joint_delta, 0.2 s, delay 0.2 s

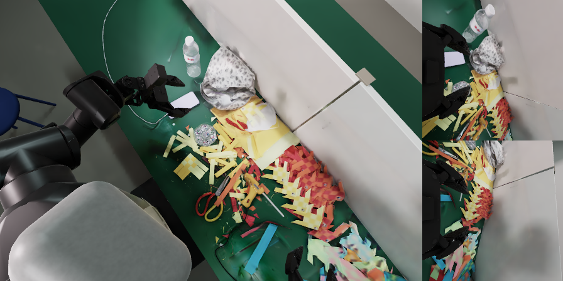R joints 18 -8 -27 -153 18 71 60, 381 -333 241, 78 23 -58, 28 -96 -1, 92. L joints 27 19 26 -150 6 70 -36, 369 316 190, 72 -24 -65, -34 -94 -3, 92. Camera 233 -11 940, 14 19 -97, 81 -58 0

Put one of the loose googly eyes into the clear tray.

L579611481558718457713500
